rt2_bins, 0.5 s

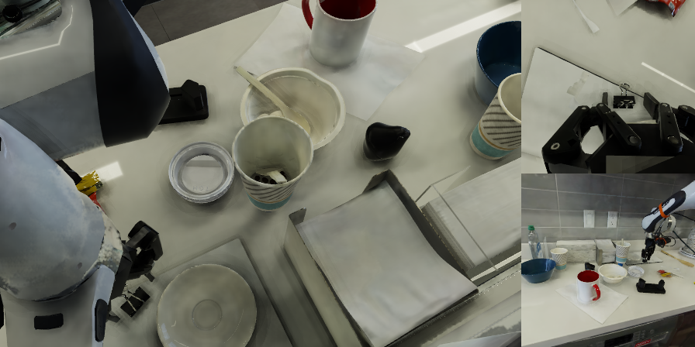R 644 -248 23, 0 0 -100, -8 100 1, 54. Camera 830 -216 543, -30 35 -89, 75 66 1

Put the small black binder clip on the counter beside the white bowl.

0 128 128 128 128 128 128 93
